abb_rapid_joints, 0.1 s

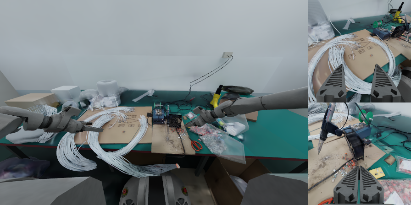R joints 48 -66 -154 -93 75 -7 26, 435 -271 57, 39 49 -78, 78 -63 0, 1. L joints 96 54 -43 -119 -25 59 -57, 333 419 144, 61 -36 -71, -50 -87 0, 119. Base. Camera -129 24 586, 88 -2 -47, -2 -100 1
T_ROB_R: MoveAbsJ [47.7,-66.3,-153.6,-93.4,75.4,-7.3,26.4], vmax, fine, tool0;
T_ROB_R: g_MoveTo 1.4;
T_ROB_L: MoveAbsJ [96.0,53.5,-43.1,-118.7,-24.9,59.2,-56.7], vmax, fine, tool0;
T_ROB_L: g_MoveTo 119.2;
Set_base [0.0,0.0,0.0];

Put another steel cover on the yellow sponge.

T_ROB_R: MoveAbsJ [43.0,-62.6,-150.7,-83.4,75.2,-2.4,34.8], vmax, fine, tool0;
T_ROB_R: g_MoveTo 0.0;
Set_base [-0.2,0.0,0.0];
